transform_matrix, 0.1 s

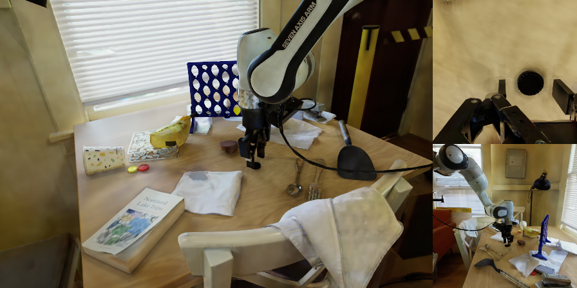R 589 183 22, 0 0 -100, -18 98 0, 58. Camera 161 717 451, 65 -59 -48, -70 -71 -7
matrix: -0.984 -0.177 -0.004 0.589 -0.177 0.984 -0.005 0.183 0.005 -0.004 -1.000 0.022; gripper: 0.058

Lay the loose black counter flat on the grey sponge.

matrix: -0.984 -0.178 -0.002 0.590 -0.178 0.984 -0.002 0.185 0.003 -0.002 -1.000 0.024
